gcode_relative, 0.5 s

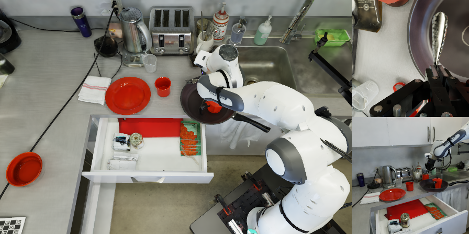R 682 -173 362, 38 -9 -92, -88 29 -39, 6. Camera 205 344 1286, 37 -27 -89, -59 -81 0

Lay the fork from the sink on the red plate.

G91 G1 X49.4 Y137.2 Z-5.6 A-1.5 B-3.8 C5.1 S0.0
